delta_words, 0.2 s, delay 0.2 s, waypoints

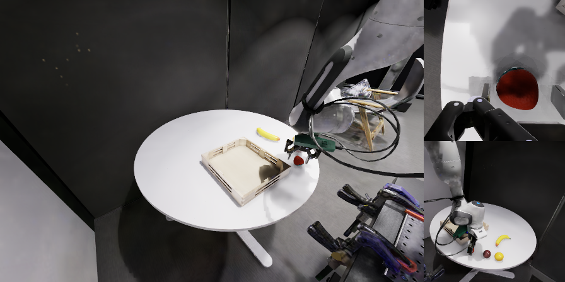R 395 504 541, -1 100 1, -91 -1 40, 70. Camera 526, -2 57 82, 100 4 0

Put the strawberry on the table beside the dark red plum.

R right 2 up 81 near 5 tipnear 1 open 1
